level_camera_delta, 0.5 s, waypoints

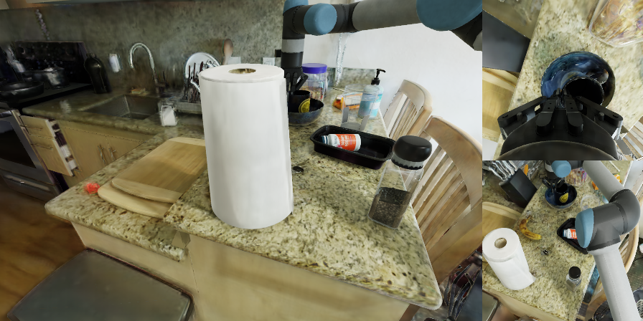R 173 258 877, 1 100 0, 100 -1 8, 6. Camera 355, -1 52 85, 100 3 0

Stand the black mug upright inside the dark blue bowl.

R501464495499498500524
